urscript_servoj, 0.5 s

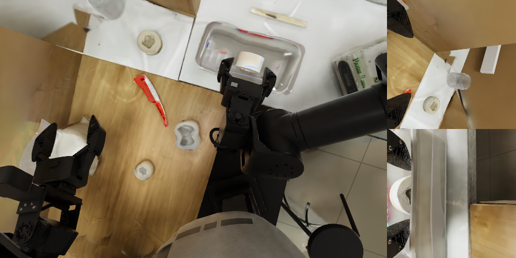R joints -49 -43 107 -119 95 42 102, 352 -204 45, 53 -41 -74, 61 79 0, 83. L joints 24 23 19 -158 62 73 32, 367 221 197, 79 -13 -60, -17 -99 -1, 92. Camera 281 -103 700, -6 15 -99, -35 -93 -12
servoj([-0.8541, -0.7443, 1.8606, -2.0743, 1.6626, 0.7402, 1.7886]) # right
rq_move(26) # right
servoj([0.4255, 0.4098, 0.3293, -2.7616, 1.0858, 1.2825, 0.5559]) # left
rq_move(0) # left

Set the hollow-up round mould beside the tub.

servoj([-0.8456, -0.7384, 1.8612, -2.0599, 1.6626, 0.7464, 1.7840]) # right
rq_move(38) # right
